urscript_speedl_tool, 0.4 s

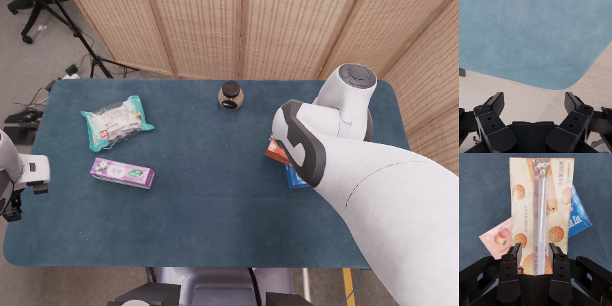R 239 694 292, 1 100 0, -41 0 -91, 36. L -566 655 115, -45 88 -15, 33 1 -94, 78. Camera 838, 0 94 35, 100 0 0

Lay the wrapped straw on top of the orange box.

speedl(in_tool([0.001, 0.000, -0.114, 0.00, 0.00, 0.00]), a=5) # right
rq_move(146) # right
speedl(in_tool([0.000, 0.000, 0.000, 0.00, 0.00, 0.00]), a=5) # left
rq_move(20) # left
